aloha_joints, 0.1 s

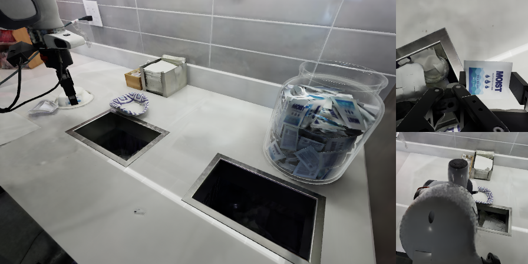R joints -1 1 14 -137 0 138 33, 478 111 80, -2 1 -100, 35 94 0, 57. Camera 233 -568 395, 66 45 -60, 57 -82 2
[-0.017, 0.018, 0.239, -2.393, 0.005, 2.414, 0.571, 0.65]

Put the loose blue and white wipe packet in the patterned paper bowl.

[-0.035, 0.079, 0.219, -2.284, -0.035, 2.384, 0.528, 0.20]
